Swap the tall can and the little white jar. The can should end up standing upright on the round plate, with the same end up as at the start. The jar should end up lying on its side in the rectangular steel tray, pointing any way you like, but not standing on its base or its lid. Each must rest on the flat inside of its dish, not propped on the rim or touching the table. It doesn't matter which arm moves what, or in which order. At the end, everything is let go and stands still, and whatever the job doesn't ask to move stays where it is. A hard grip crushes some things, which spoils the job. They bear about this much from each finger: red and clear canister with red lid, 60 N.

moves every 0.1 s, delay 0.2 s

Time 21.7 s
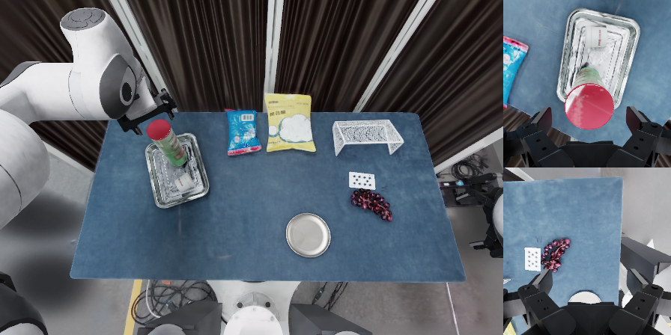C567 R607639275499600499498498400085e562553167 L428658346500600501415500448085e431555232

hold
hold
hold
hold
hold
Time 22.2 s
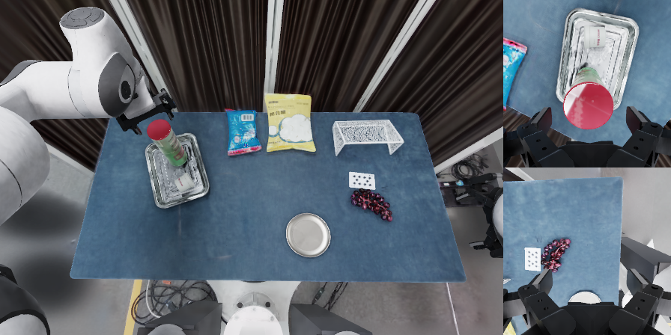C567 R607639275499600499498498400085e562553167 L428658346500600500414500449085e430556233

L501506500
L500513501
L500521501
L500526501
L500527502
L499524503
L499520503
L499516502
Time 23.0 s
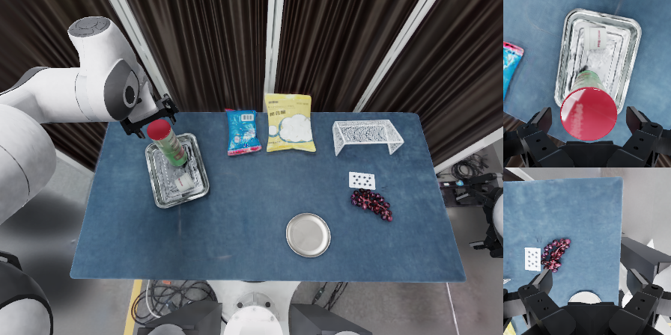C567 R607639275499600499498498400085e562553167 L428664346501600497414500449085e429557236

L498514502503499501500
L498513502503499502500
L498513502503499502500
L498512502503499502500
L499510501503499501500
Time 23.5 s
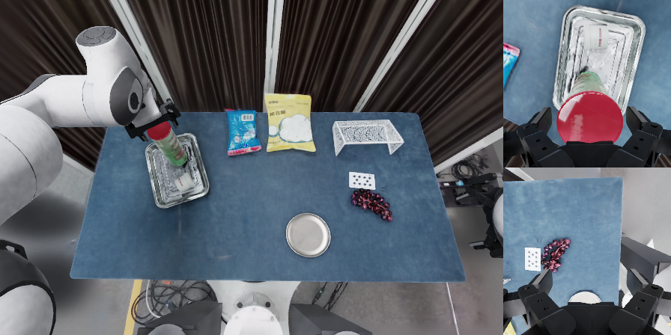C567 R607639275499600499498498400085e562553167 L428669346501600497413500450085e428558238

L499507501503498501500
L499505501503498501500
L499504501503498501500
L499504501503498501500
L499504501503498501500
